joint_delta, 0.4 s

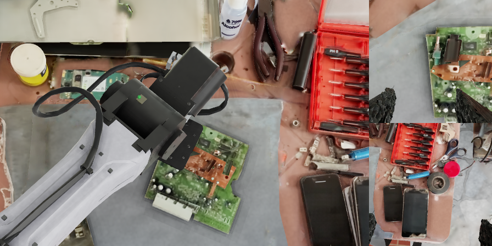R joints -14 76 99 -85 -6 -11, 267 -357 305, 46 -1 -89, -3 -100 0, 94. L joints -41 116 98 -58 -4 -14, 346 28 96, 22 -10 -97, -45 -89 -1, 54. Camera 129 60 872, 29 -8 -95, -2 -100 8

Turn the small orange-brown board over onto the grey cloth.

L487539542505506493499
